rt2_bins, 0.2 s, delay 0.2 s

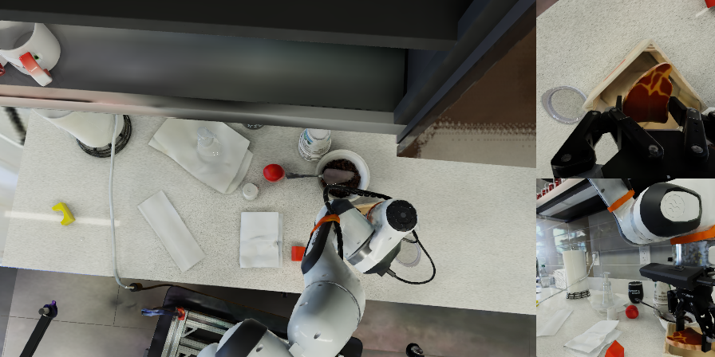R 429 -201 74, -1 3 -100, 37 93 2, 66. Camera 232 20 1462, 19 5 -98, 27 -96 0

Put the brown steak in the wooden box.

0 128 128 123 128 128 128 177
